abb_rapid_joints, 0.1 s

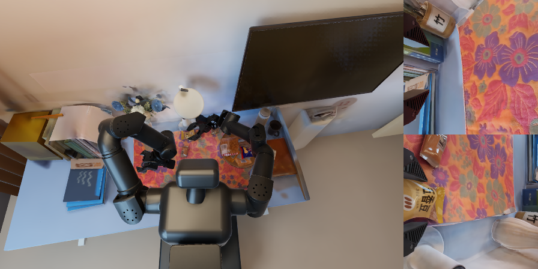R joints -75 -23 103 -60 -53 0 49, 516 69 35, -9 73 -67, 99 13 1, 64. L joints -141 18 -142 -142 129 77 40, 269 327 178, 31 63 -71, -95 22 -23, 67. Camera -154 -27 1282, 47 1 -88, 0 -100 -1
T_ROB_R: MoveAbsJ [-74.8,-22.9,103.2,-60.0,-52.8,-0.5,49.0], vmax, fine, tool0;
T_ROB_R: g_MoveTo 63.7;
T_ROB_L: MoveAbsJ [-140.8,17.7,-142.1,-142.4,129.4,77.1,40.0], vmax, fine, tool0;
T_ROB_L: g_MoveTo 67.3;

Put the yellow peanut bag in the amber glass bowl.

T_ROB_R: MoveAbsJ [-78.4,-29.4,102.2,-68.5,-56.3,3.2,48.6], vmax, fine, tool0;
T_ROB_R: g_MoveTo 60.1;
T_ROB_L: g_MoveTo 68.6;
